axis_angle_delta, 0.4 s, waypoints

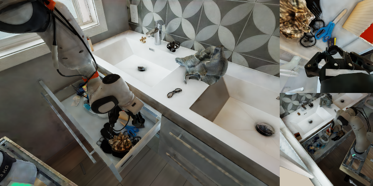R 484 -262 -210, 16 -26 -95, 89 46 3, 46. Camera 101 -487 447, 62 35 -70, 44 -89 -5

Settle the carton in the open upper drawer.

position: -1.2 6.6 9.4; rotation: 0.41 0.19 0.89 15.1; gripper: 0.5
